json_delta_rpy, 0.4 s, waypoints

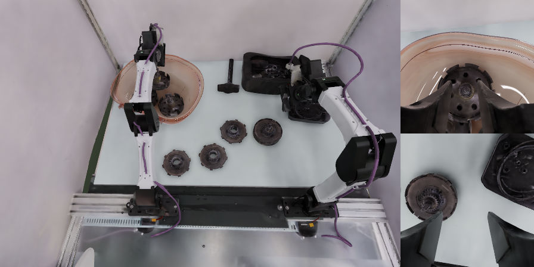R 375 -254 163, 48 11 -87, 25 -97 2, 65. L 656 332 158, 78 9 -62, -2 -99 -16, 35. Camera -156 64 950, 46 6 -88, 2 -100 -6

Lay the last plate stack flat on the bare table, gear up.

{"right": {"position": {"x": -32.1, "y": 52.2, "z": -16.6}, "rotation": {"roll": -1.6, "pitch": 10.9, "yaw": 5.2}, "grip": 0.77}, "left": {"position": {"x": 0.0, "y": -0.8, "z": -6.6}, "rotation": {"roll": -0.1, "pitch": 0.8, "yaw": 0.0}}}
